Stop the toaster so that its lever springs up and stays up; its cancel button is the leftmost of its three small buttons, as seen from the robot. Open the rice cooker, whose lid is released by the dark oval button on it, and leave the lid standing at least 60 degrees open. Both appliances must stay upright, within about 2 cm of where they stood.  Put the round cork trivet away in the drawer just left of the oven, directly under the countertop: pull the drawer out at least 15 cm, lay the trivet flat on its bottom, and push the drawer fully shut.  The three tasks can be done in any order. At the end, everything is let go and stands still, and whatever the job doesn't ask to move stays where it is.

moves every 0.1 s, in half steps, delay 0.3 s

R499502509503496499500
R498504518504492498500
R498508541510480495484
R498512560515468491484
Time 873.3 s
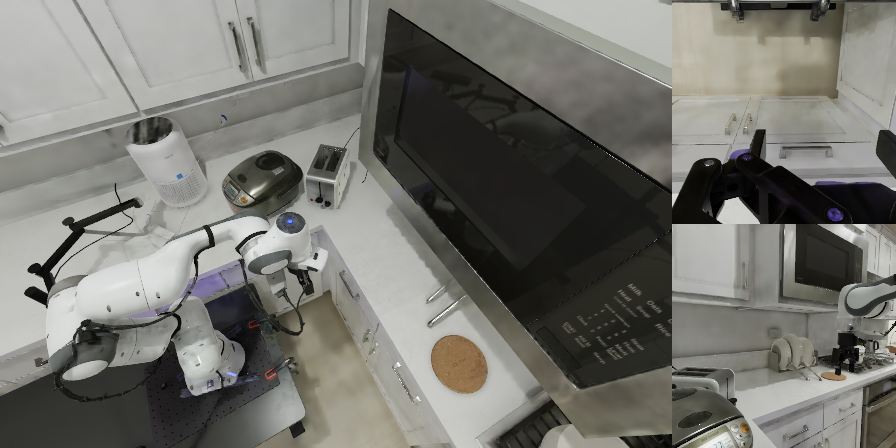C553 R464737365497600503454496589087e361658303

R497518578521460489472
R494520586523456489482
R494520590526452488471
R494520590526452488478
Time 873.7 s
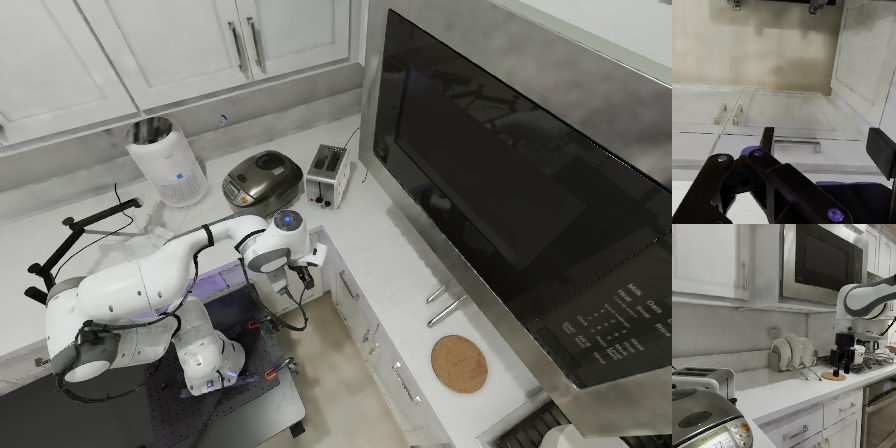C553 R464738371500600507444494582071e363658302

R494520590528452489474
R495520588528452489483
R495518588526452488472
R497518589526452488480
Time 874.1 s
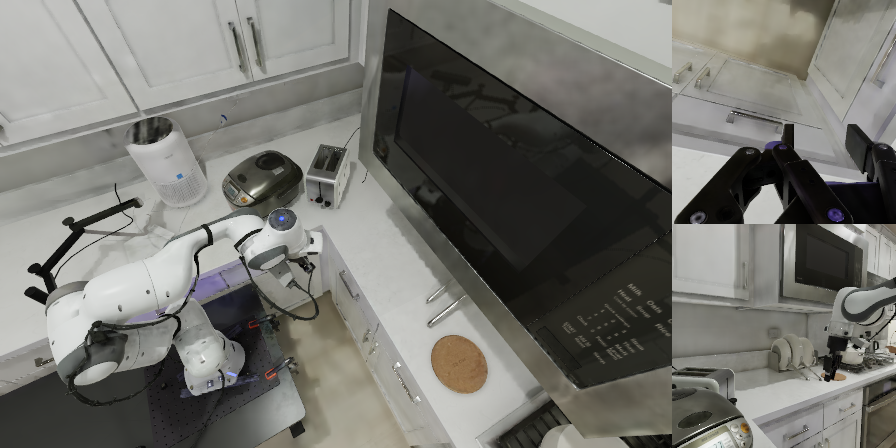C553 R463741385503598519425490566041e366658300

R496518594526454488478
R499520598527458486488
R500516573521470489489
R502516574518480490495
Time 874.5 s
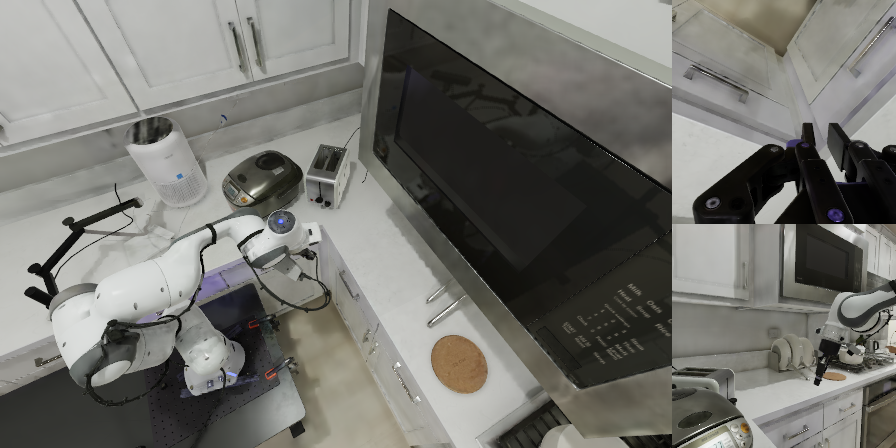C553 R462743398503595531411488544013e372657299

R505512580521486489500
R504512589522488488500
R505516595522490488500
R504518596522492488500
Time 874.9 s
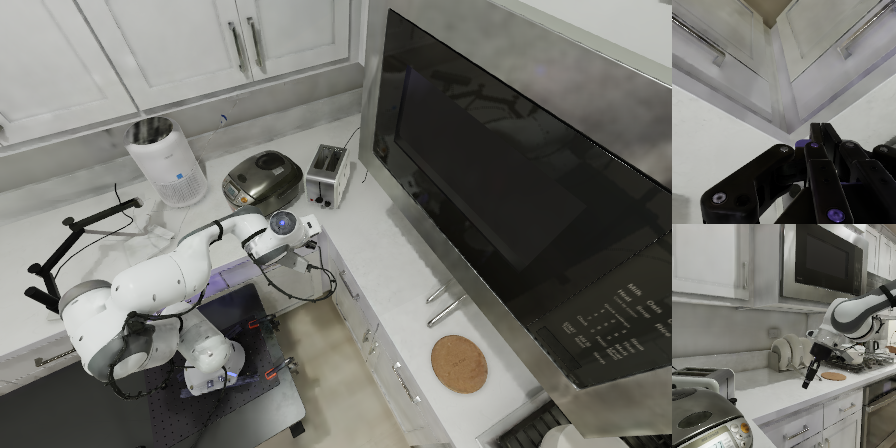C553 R461745410504591541406490532000e378655302

R508520599522494488500
R508516575517494492500
R511514577515496491500
R514508584518496490500
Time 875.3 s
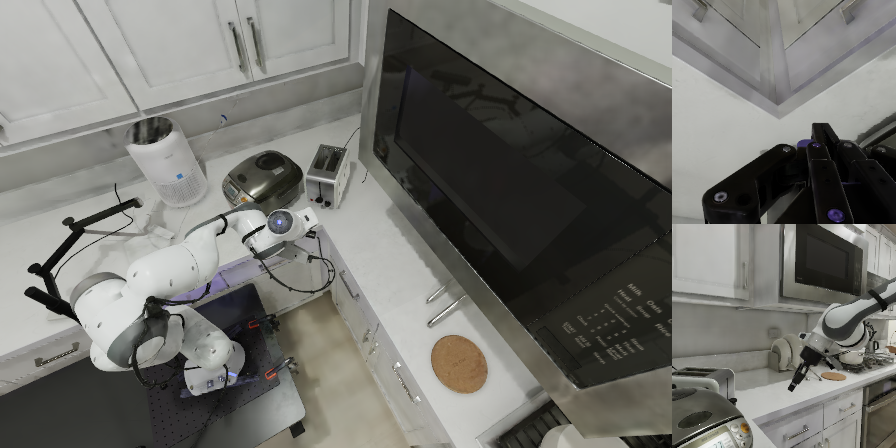C553 R460747425507586551404492527000e384654307

R516506597520496486500
R516506580516496489500
R517510576513496490500
R520508571512496488500
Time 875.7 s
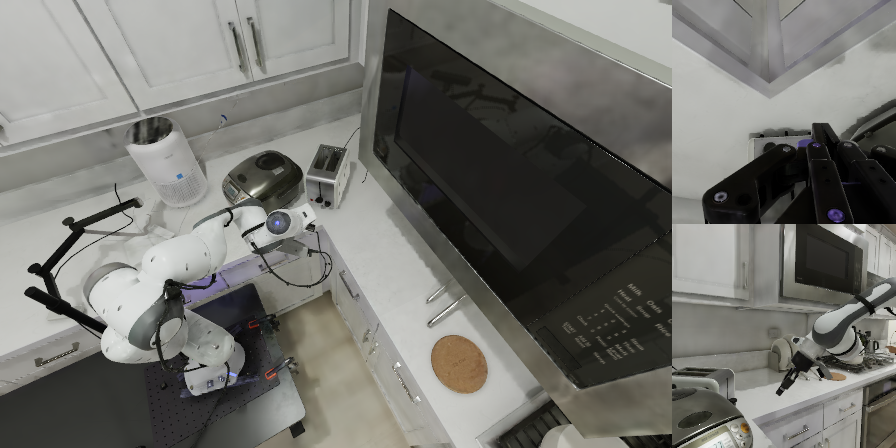C553 R460750436510581558403494525000e390653314

R519504568512498488500
R519502561511498490500
R517502553511498490500
R518500544508498491500
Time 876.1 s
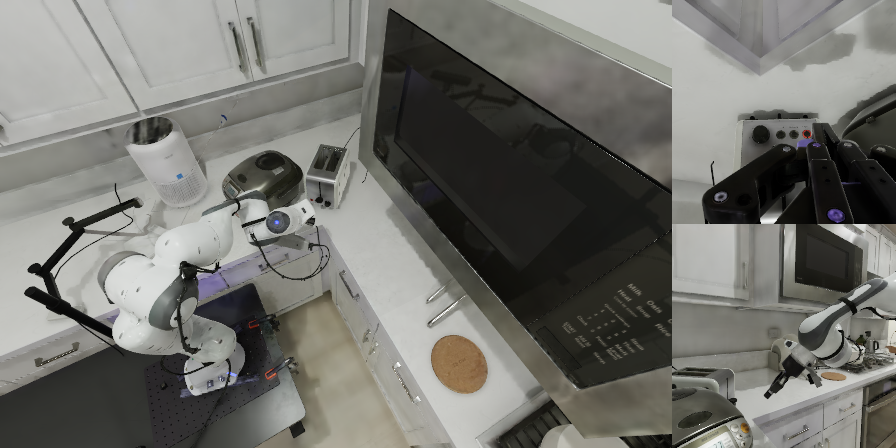C553 R460752445511576563403496523000e394653322

R519498535505500491500
R516496531505500491500
R515496528507500493500
R514496527507500493500
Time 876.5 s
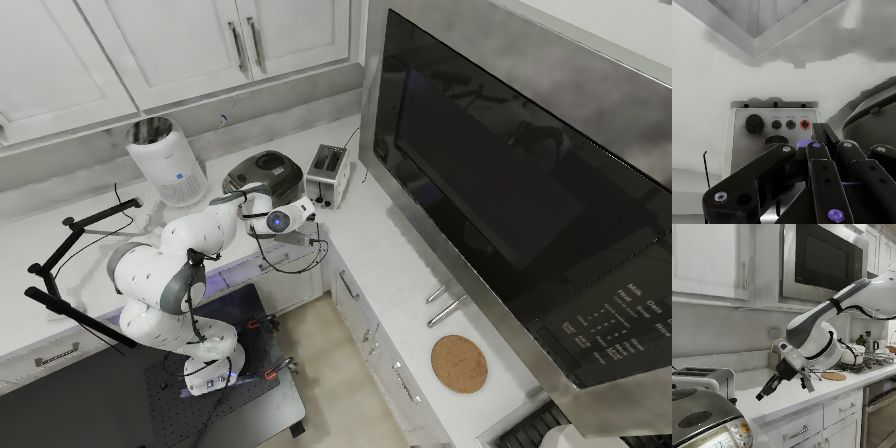C553 R460753451512574566402497521000e395653328

R514496527504500493500
R514496523504500493500
R513496517503500495500
R514494511501500494500
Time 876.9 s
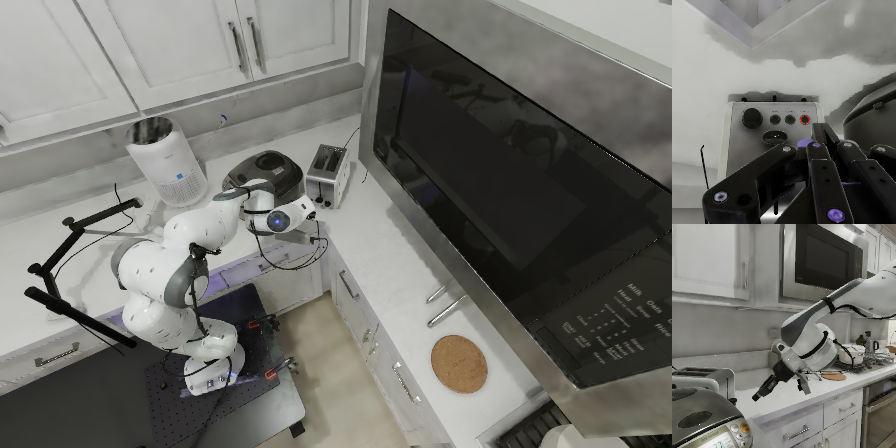C553 R460753455513572568402498521000e396654332

R514494508
R512492507
R511494505
R510494504
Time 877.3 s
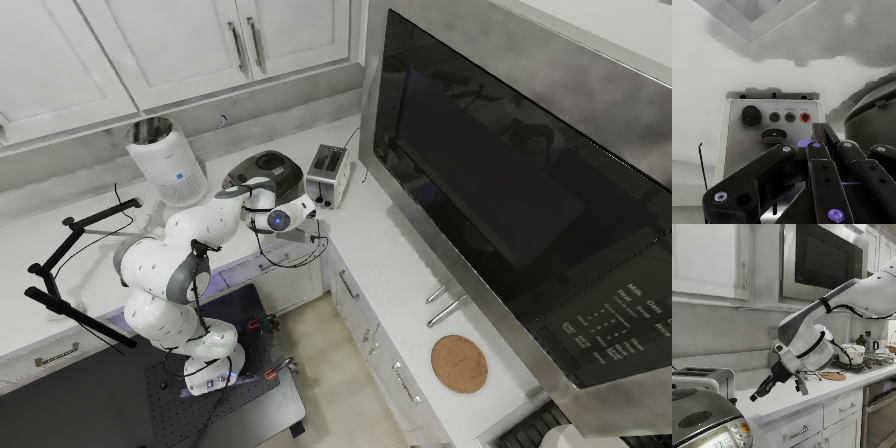C553 R461753456513572569402498521000e396654333

R505498503
hold
hold
hold
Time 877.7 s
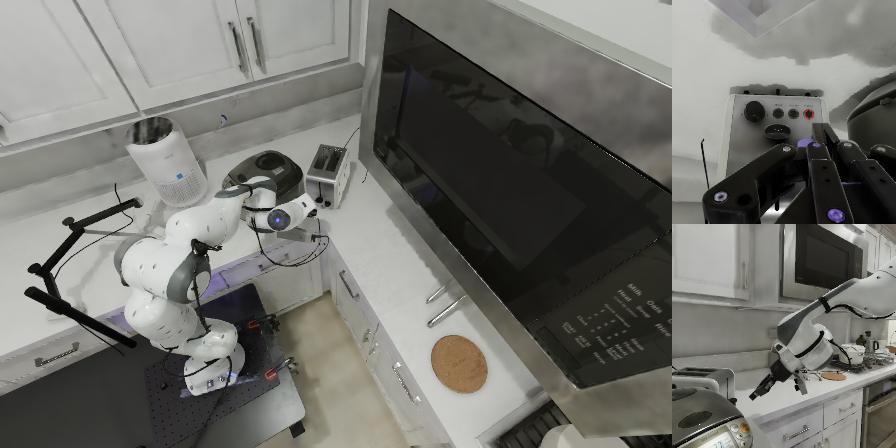C553 R462753456515571569402500521000e396654334

hold
hold
hold
R500508507
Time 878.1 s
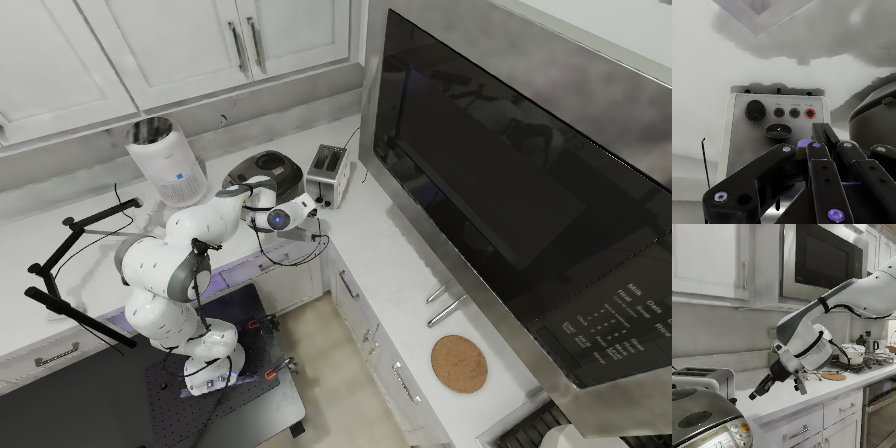C553 R462753457515571569402501521000e396654335

R501518517
R503540537
R504558554
R506552548
R505560557
R505562564
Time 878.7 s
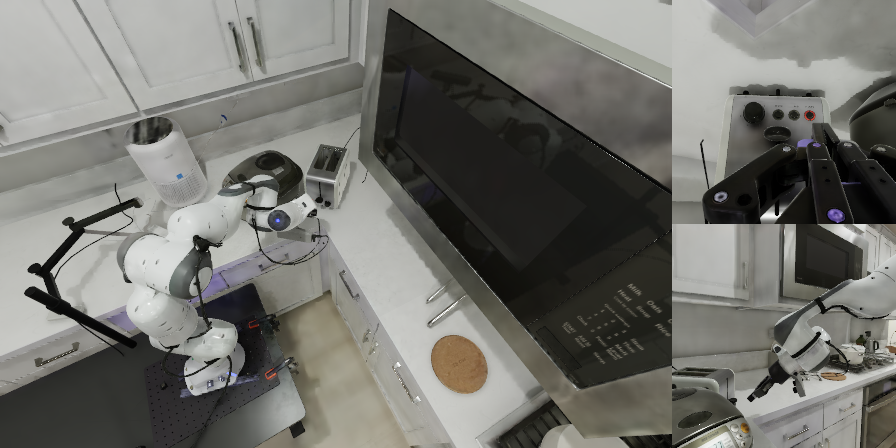C553 R462756459515570569402500521000e396655339

R504548554
R505548557
R506548560
R506534555
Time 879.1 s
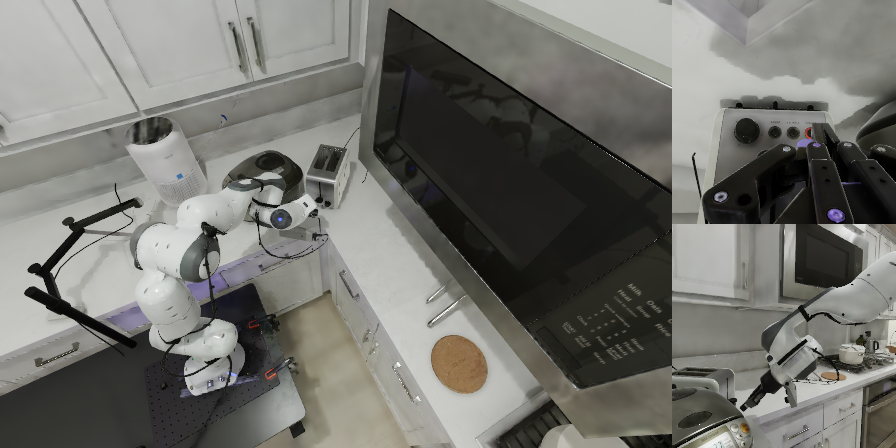C553 R462765466516571568402501522000e397659350

R506524548
R507512542
R506504536
R503498533504498505500
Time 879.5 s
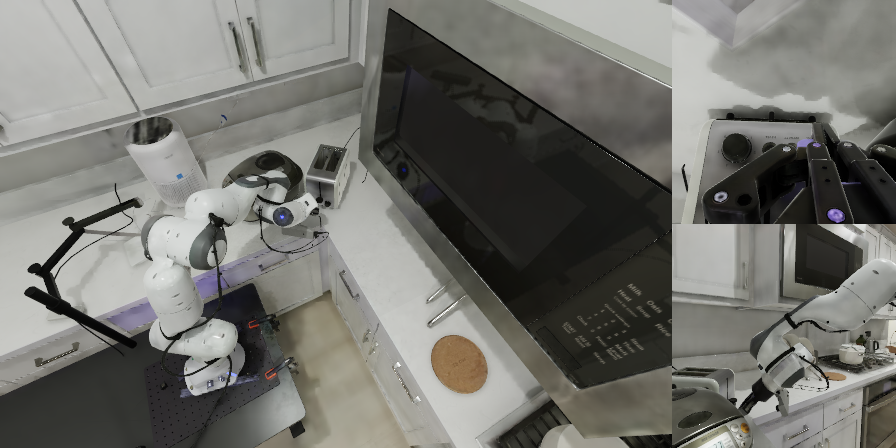C553 R463771473517572568402502522000e398663358

R503498530503500507500
R502500527503500507500
R500502526503500507500
R501502524501498506500
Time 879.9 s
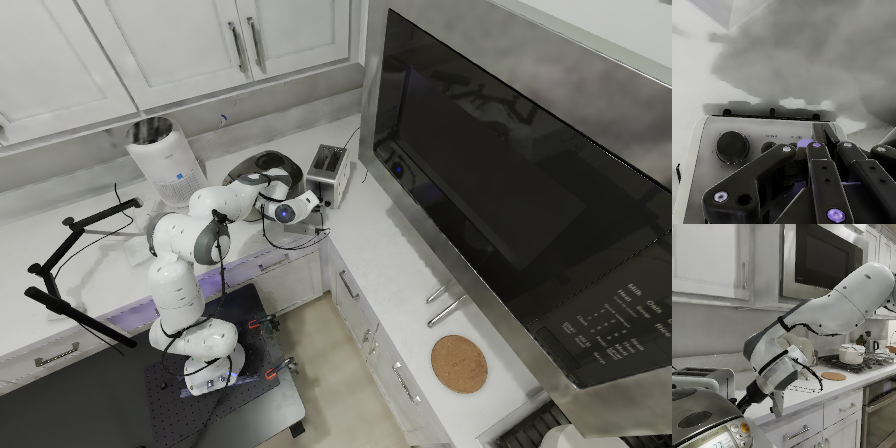C553 R465771477517571568402503522000e399665362

R501502524500498507500
R503500523501498506500
R504496521503498507500
R505494519503498507500
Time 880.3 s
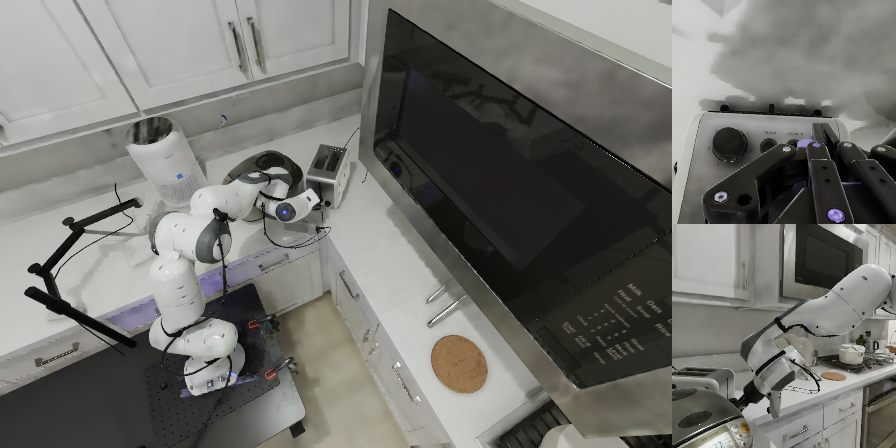C553 R465772479517571568402503522000e399666363

R505492519503498507500
R502490508504498505500
R498486496504498505500
R489480468
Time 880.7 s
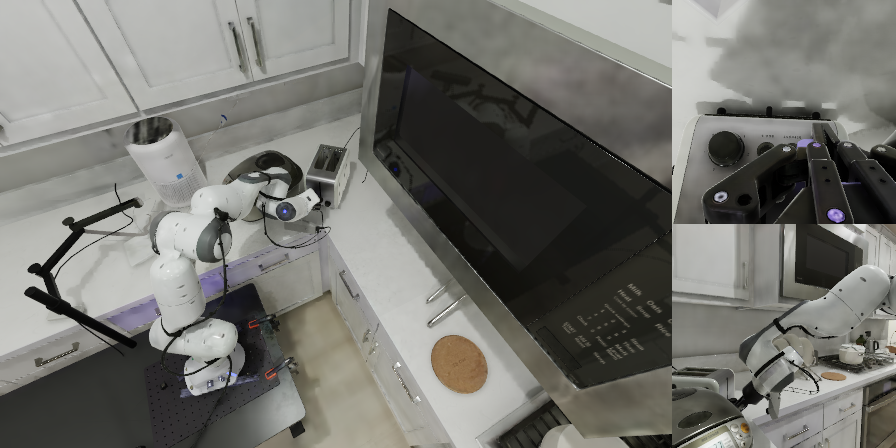C553 R465772479517571568403502522000e399666364

R481474439
R480474436
R464458417501496503500
R448446405500492504500
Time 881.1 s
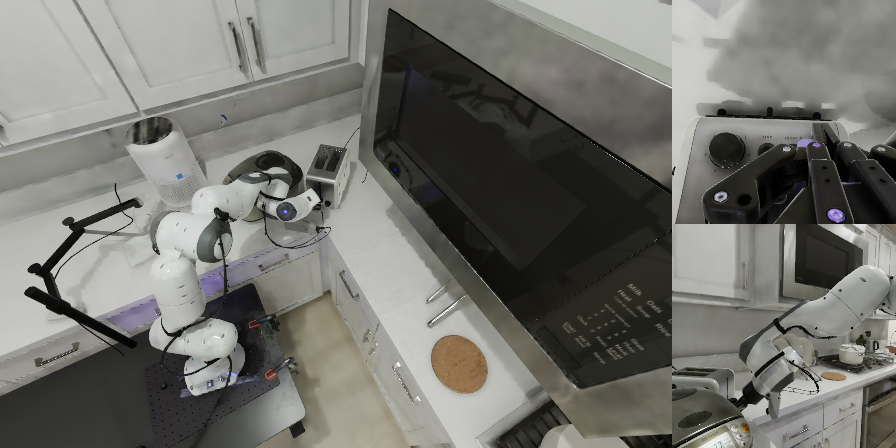C553 R465772479517571568403502522000e399665362

R430420408498488503500
R415398413495484504500
R403378424494482506500
R395370431491482506500
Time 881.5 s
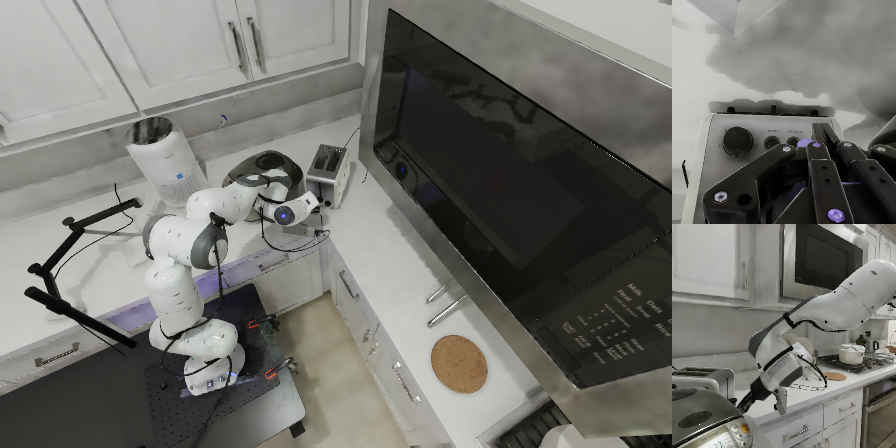C553 R463766471516571569402502520000e398661353

R391370433491480506500
R389374432490480508500
R390384435489486510500
R392396439489492507500
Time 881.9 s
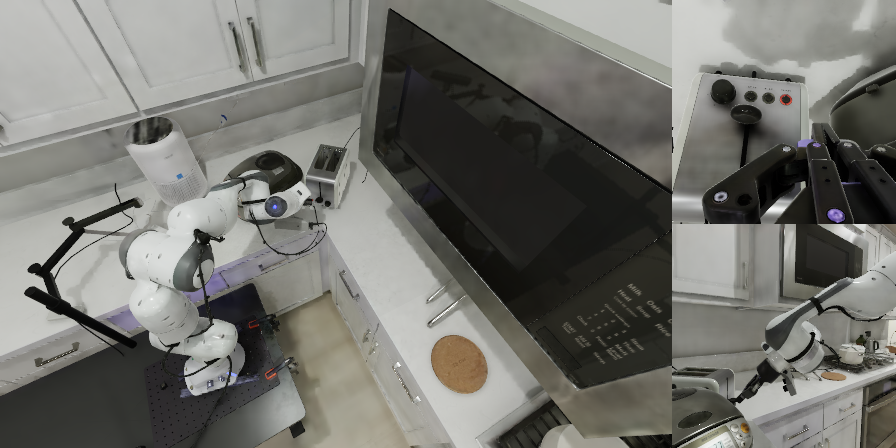C553 R452747467510573568401503511000e394655335

R394428454489502507500
R397456469488512504500
R407480480488518504500
R411494488486524503500
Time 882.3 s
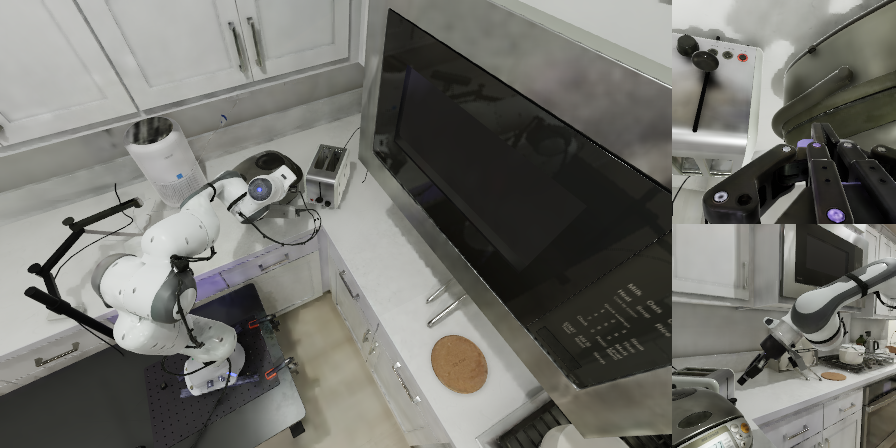C553 R437727464503575567400500504000e389653320

R415500493487528502500
R418498496487530502500
R442500490490524501500
R446496493490526501500
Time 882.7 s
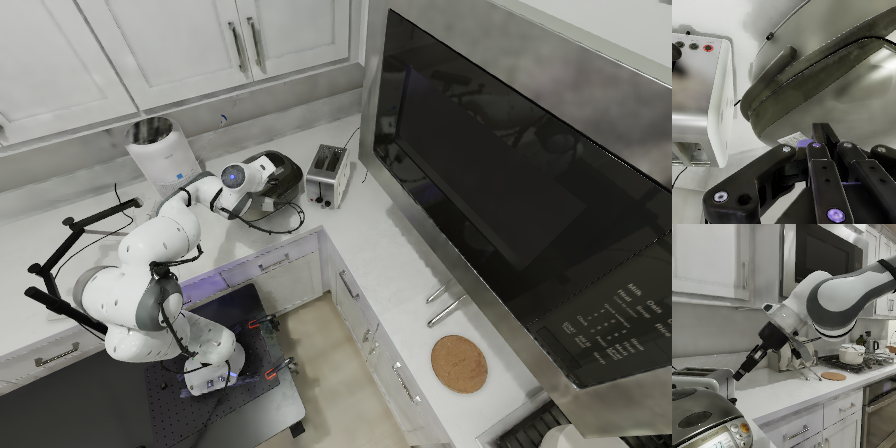C553 R422722466508577564401499513000e383653316

R445494497490528501500
R437490503488530500500
R452494498491524499500
R459494498491524499500
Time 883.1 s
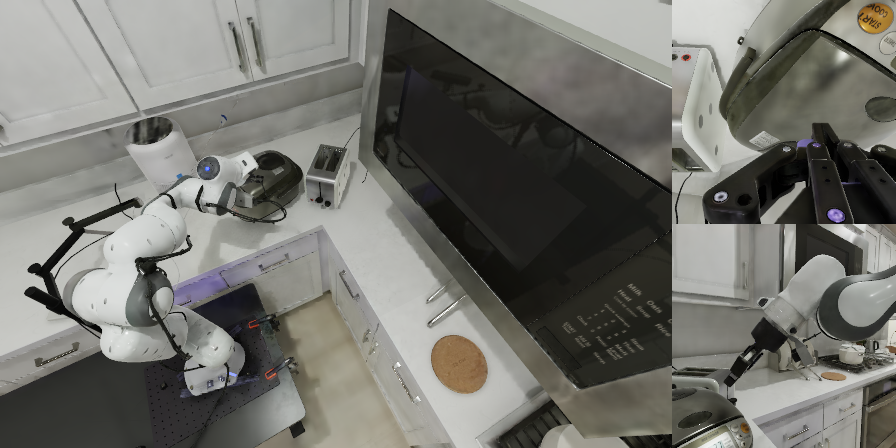C553 R411721469513578561403498524000e378653317

R470496496490524496500
R472498497490524496500
R474498496492520498500
R479502496492518498500
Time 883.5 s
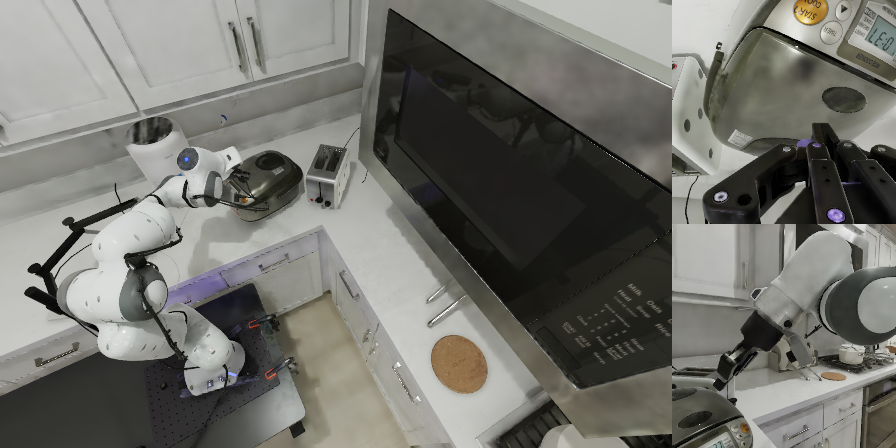C553 R401718471518580558406497533000e375653318

R489504495492516498500
R493506496493514496500
R496508495493512496500
R496508495493512496500
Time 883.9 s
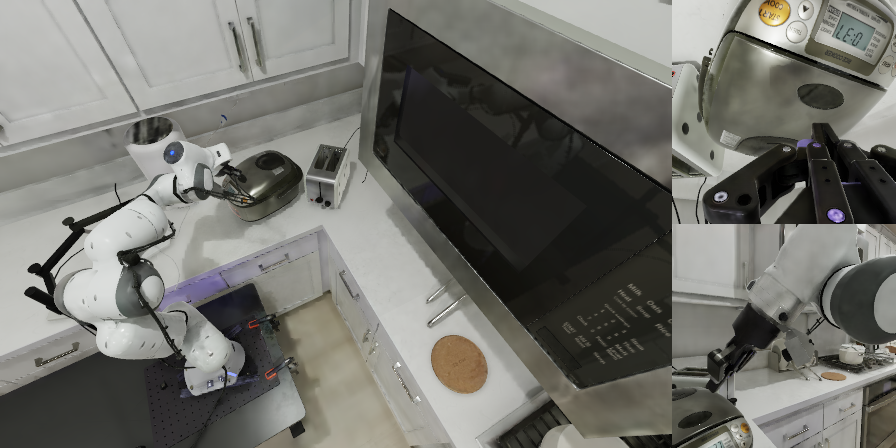C553 R395717473522580555408497540000e373654319

R495510497492512498500
R496508495492512498500
R501510494492510498500
R507510493493508496500
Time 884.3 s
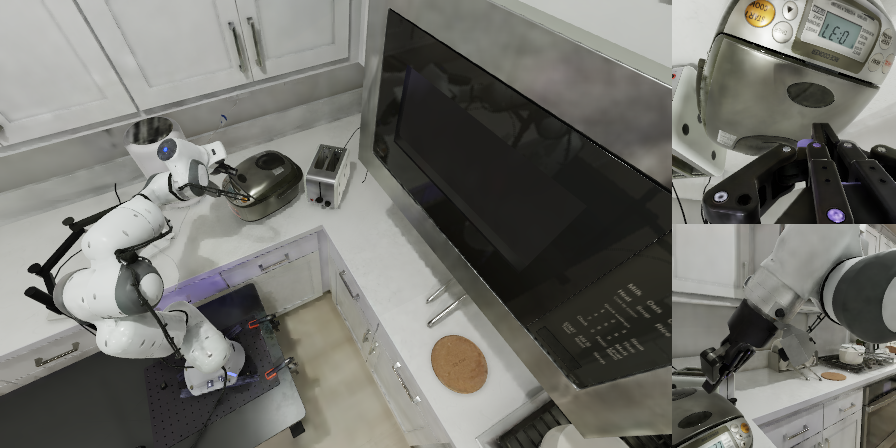C553 R393716473523581554410498543000e372654320

R510512492495508497500
R511514490495506497500
R511514490495506497500
R511512490496506495500
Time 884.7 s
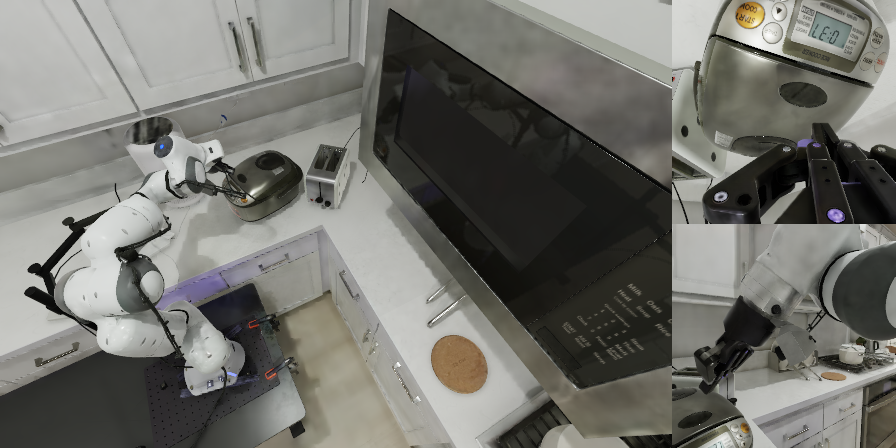C553 R391715474524581553410497544000e372654321

R508510491496506495500
R505508491
R503504495
R502500497
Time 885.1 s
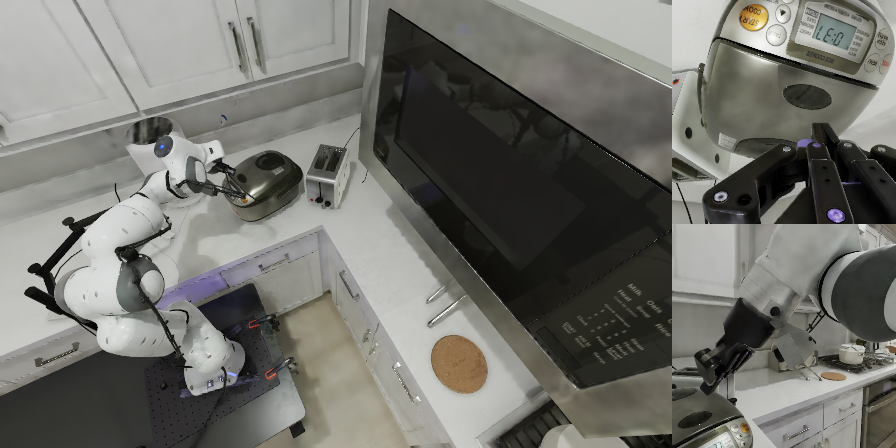C553 R392717473526582552411499546000e372654321

hold
hold
hold
hold
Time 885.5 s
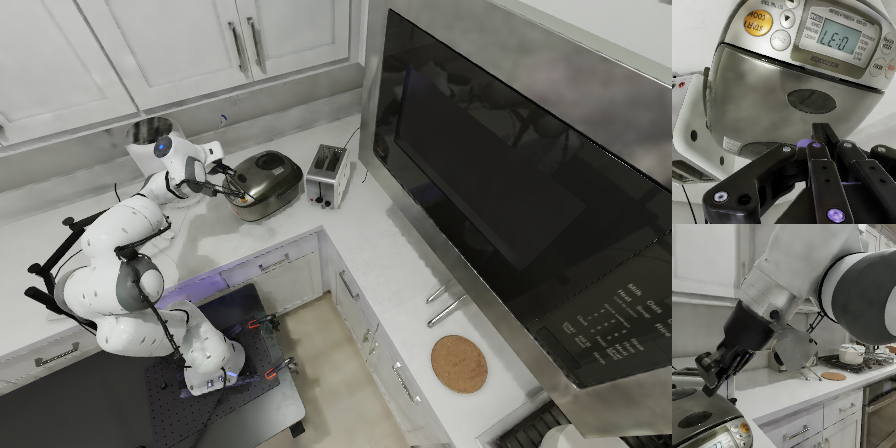C553 R393717473527582551412500547000e372654322

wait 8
R502510504
R505516510
R509536524
R512554538
R512564542
R508562547503496507500
R505554541503494507500
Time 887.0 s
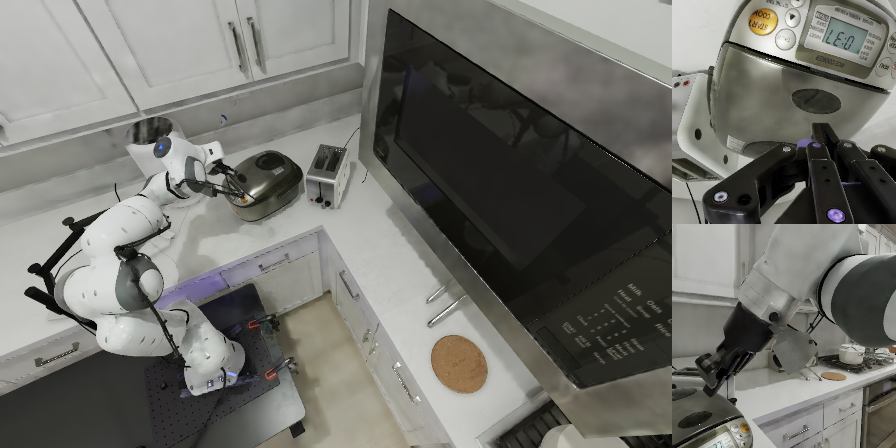C553 R394720473530582549412503548000e372654323

R502546534503494507500
R498540529504494505500
R496538526506496506500
R495540523504496505500
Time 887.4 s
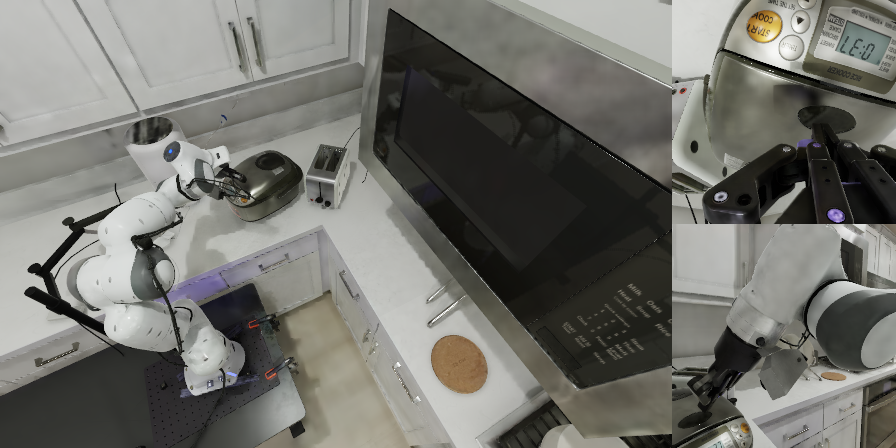C553 R397728477530582548412503548000e376654328

R497550520503496507500
R496552518502496508500
R496560514498496511500
R495564511495494511500
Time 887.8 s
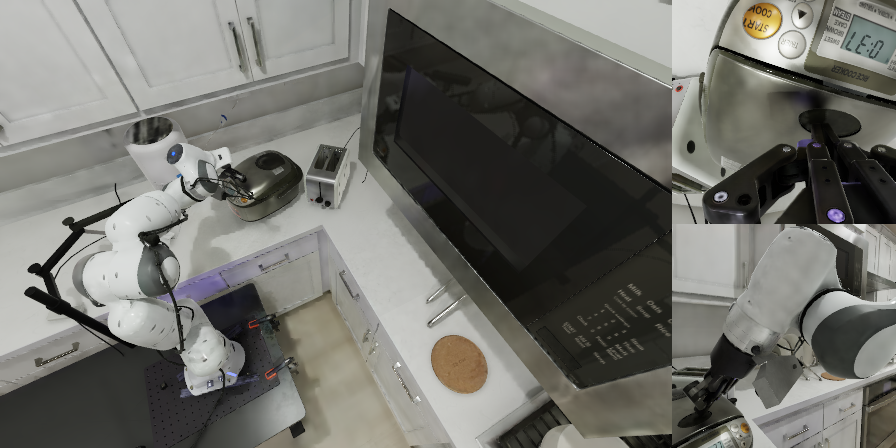C553 R398728479532580551413504548000e378654330

R494564510495494511500
R491552506494494513500
R488540504494494513500
R477514491494494513500
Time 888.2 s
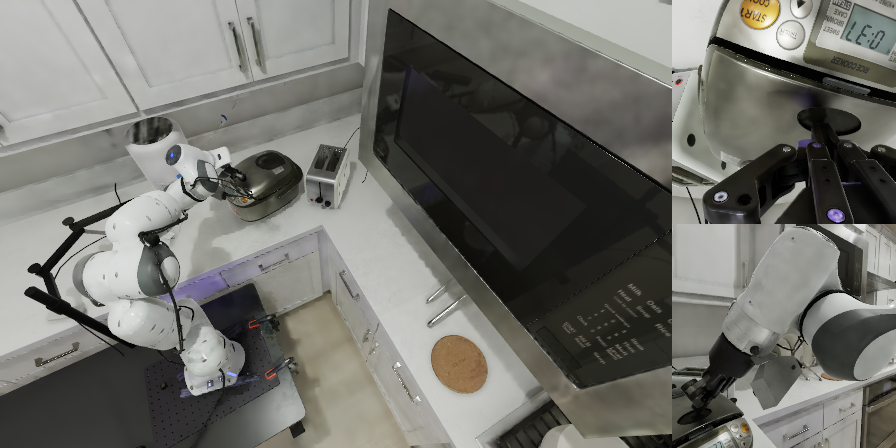C553 R398727480532579552413504549000e378654330

R465490474493494512500
R449488450491494511500
R436490428490494508500
R437494419491496506500
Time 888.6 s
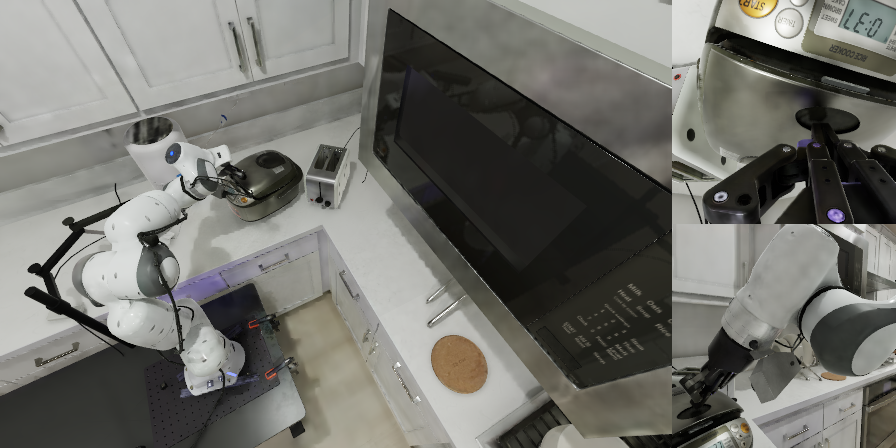C553 R398723480531579553413501549000e376654328

R449496419493496503500
R463502423
R473500437
R480498448
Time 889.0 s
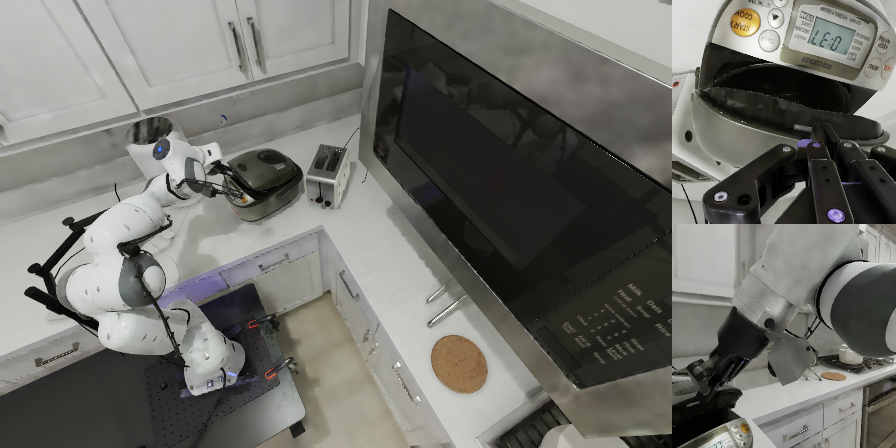C553 R389719472528581551412501548000e371654321

R484496457
R484498465
R487500468500496504500
R486500473500494504500
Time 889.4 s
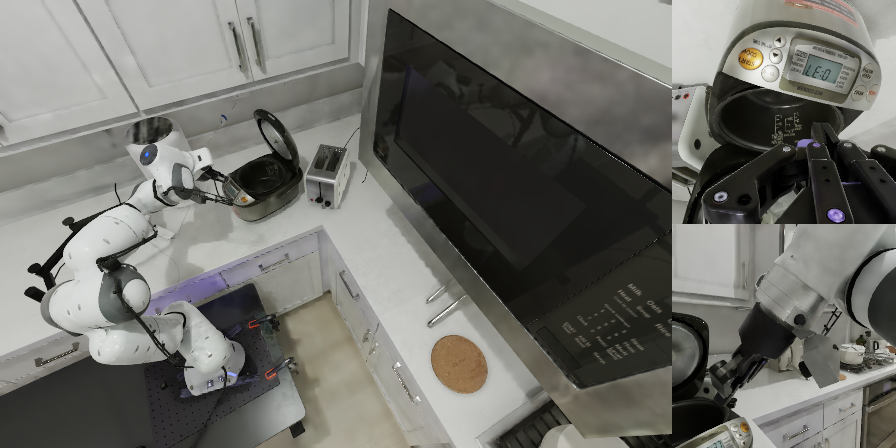C553 R385718465529581550412502548000e366656314

R486500473500494504500
R485500474500494504500
R486500477500494504500
R488502481498494503500
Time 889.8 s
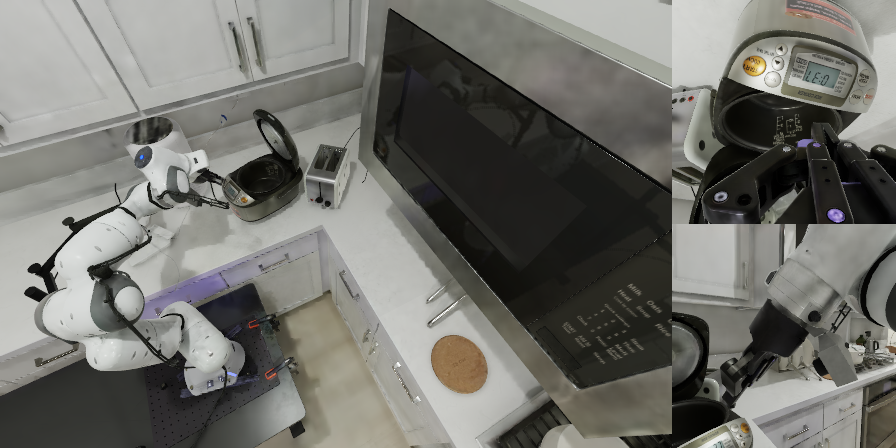C553 R384717462530581551413502549000e364656310

R492504486498494503500
R495506490500494504500
R494506491499494506500
R494506491499494506500
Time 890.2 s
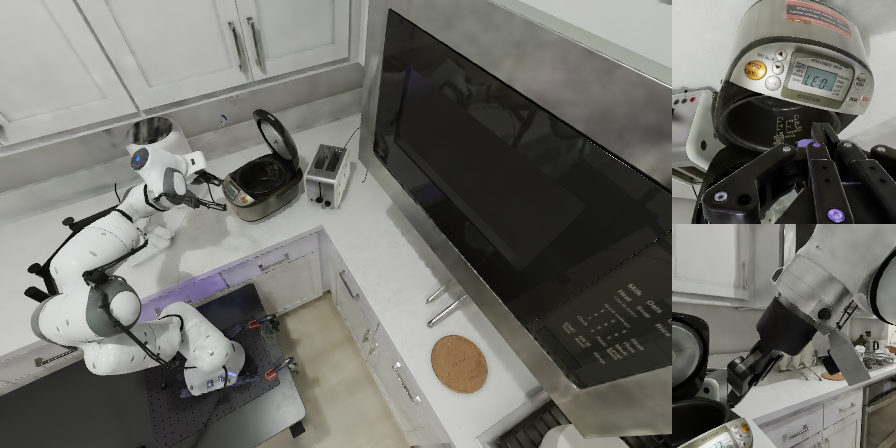C553 R383717460530581551413502549000e363657308

R494504494500494504500
R497502498
hold
hold
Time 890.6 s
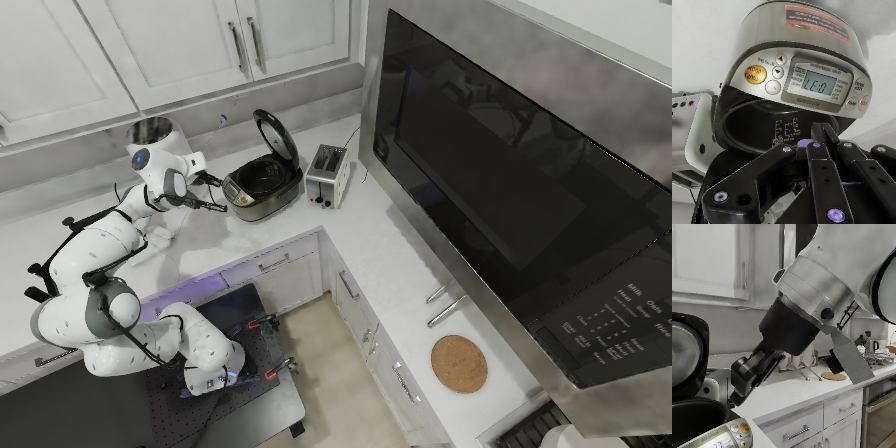C553 R383717459527582550412501547000e363657307

hold
hold
hold
hold
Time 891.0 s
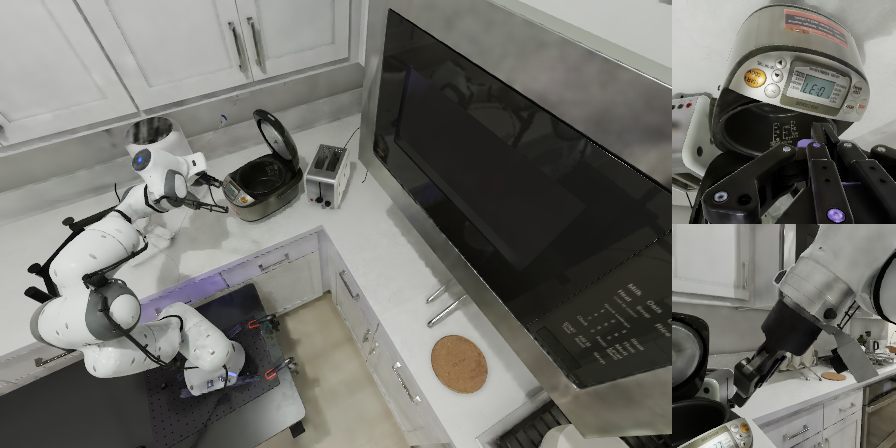C553 R382717459526582550411500546000e364657307

hold
hold
hold
R514502499500498500500
R527504498500494500500
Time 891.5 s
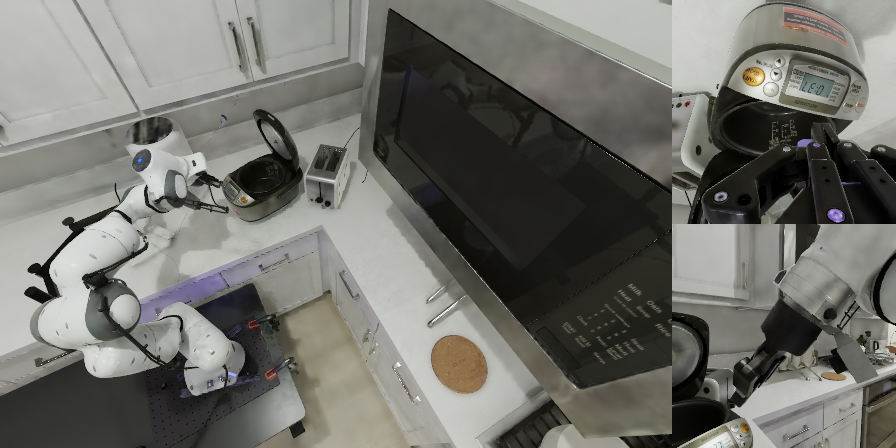C553 R382717459526582551411500546000e364657307

R554508493500486500500
R573512491500480500500
R573514488500480500500
R576518488498478499500
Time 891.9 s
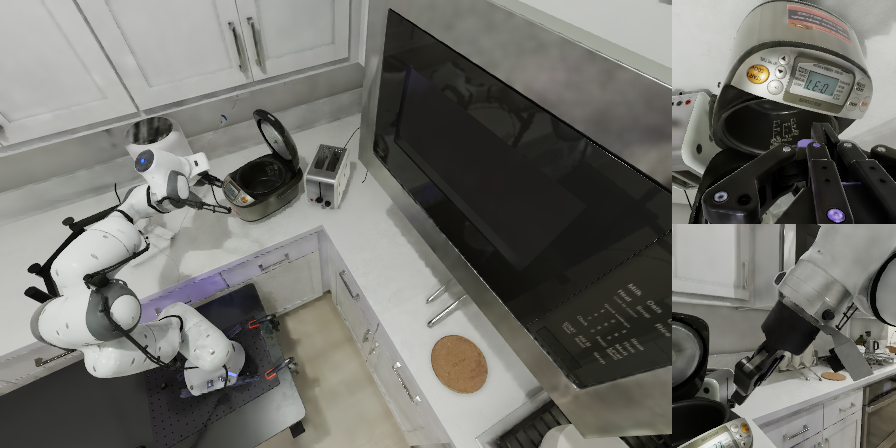C553 R387718459525582552409500542000e365657306

R575520489498476499500
R576520490497474501500
R553518497499480502500
R555518498499478502500
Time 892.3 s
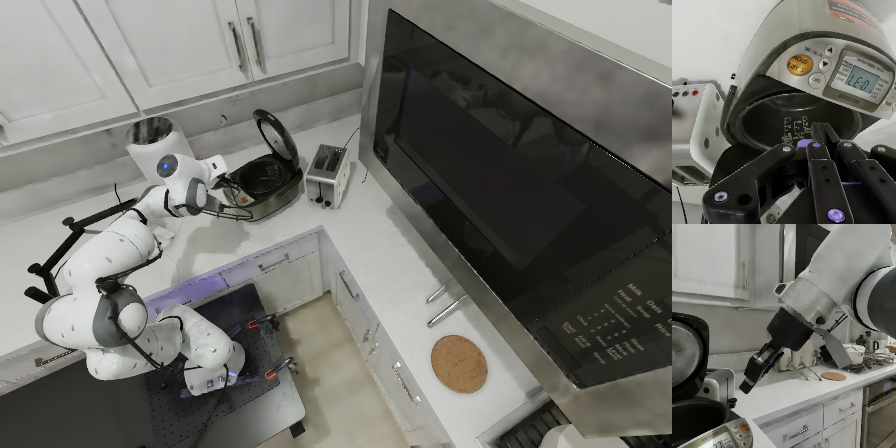C553 R401719456519581555406501533000e370656305

R558520501499476502500
R571522499497474501500
R555518503497480501500
R555522506500482500500
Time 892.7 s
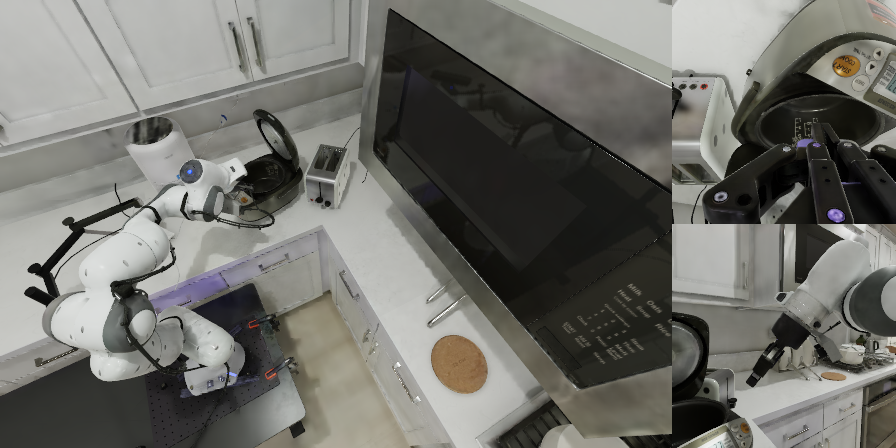C553 R411720455514581556403500524000e375655304

R558526510500480500500
R567530509500478500500
R572546513500484500500
R572556521503490499500
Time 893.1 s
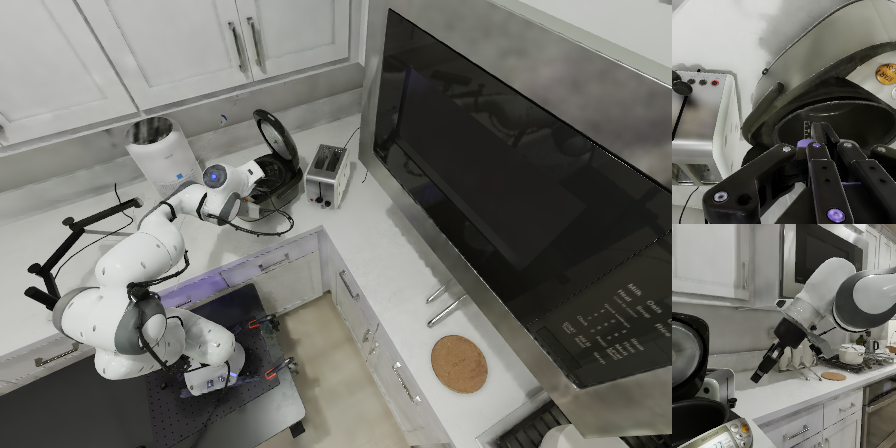C553 R421722453508581558401500515000e380654305

R563564527503494499500
R556574532504498498500
R555578533504500498500
R552582534504502498500
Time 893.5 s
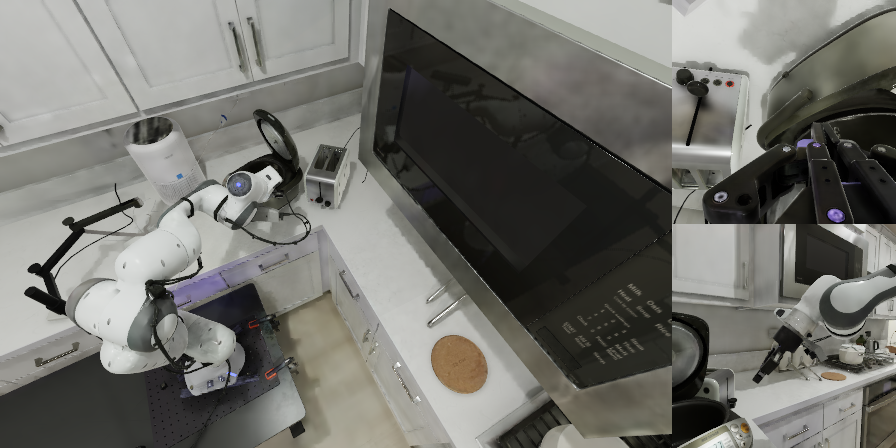C553 R434729453505580560400499509000e386653309

R536560529
R538560530504502498500
R541560532506502499500
R551568536506504499500
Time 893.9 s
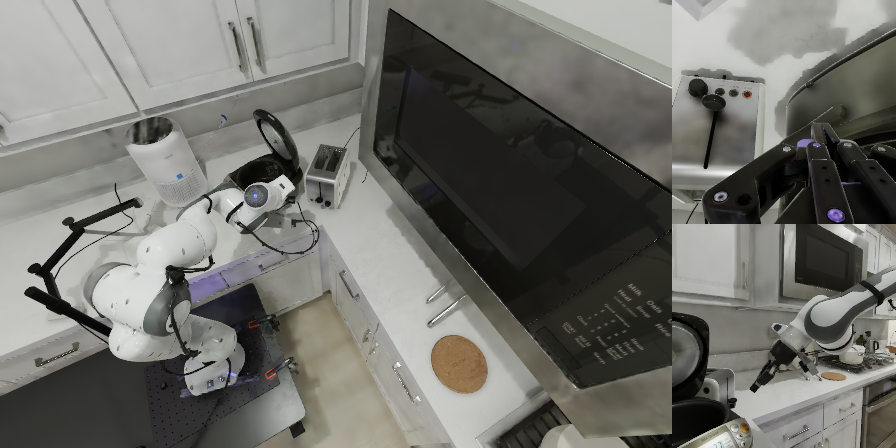C553 R442740455506579562401499511000e391653317

R540554534
R543554541502502497500
R546556547505502496500
R554562550508502495500
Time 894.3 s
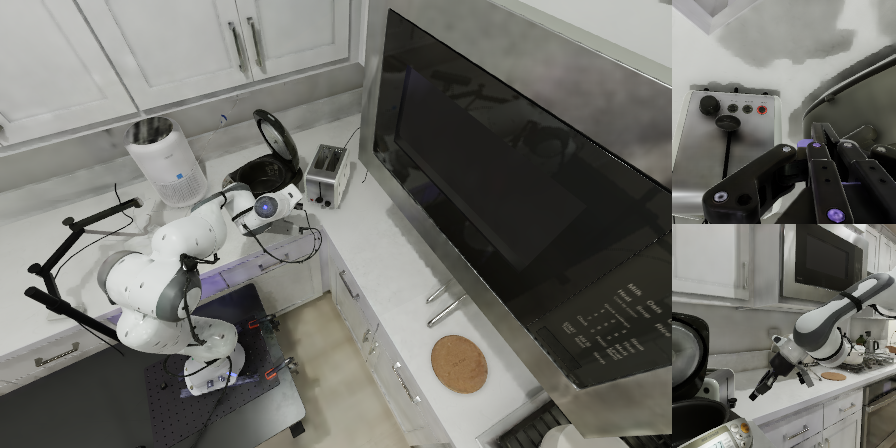C553 R449749456507577564401498514000e394653325

R558570559509504494500
R558570566509506494500
R545552565507504493500
R536542571507506493500
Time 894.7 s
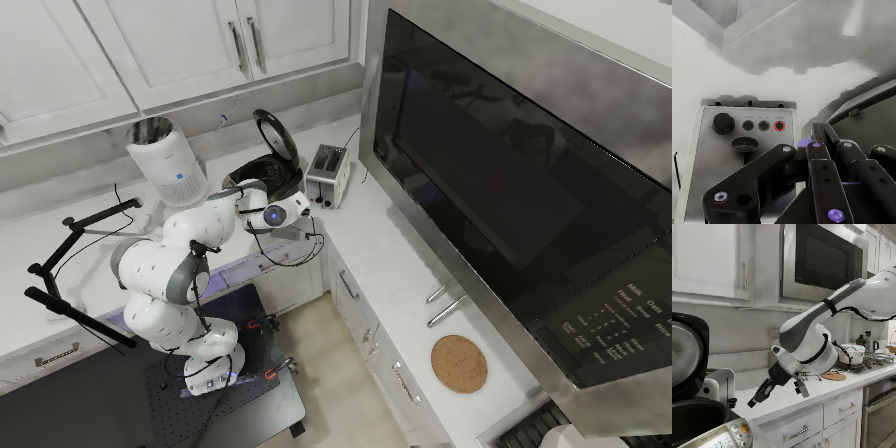C553 R455758458509574567401497517000e396655335

R529532572509506494500
R524524569511506493500
R519522565509504494500
R517518560509504494500
